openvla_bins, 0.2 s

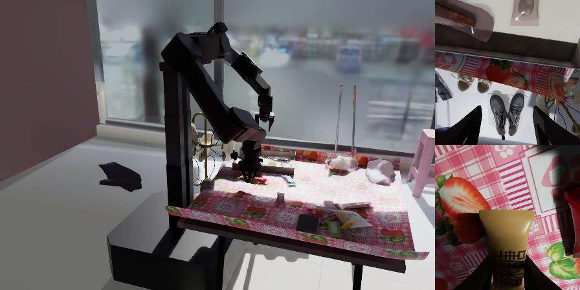R 142 152 1699, -3 94 35, 64 -25 73, 30. L 251 -81 2074, 0 94 34, -100 -2 8, 52. Base. Camera 778, 0 -94 -34

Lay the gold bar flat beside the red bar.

134 125 139 131 102 118 63 128 128 128 128 128 128 133 128 128 128
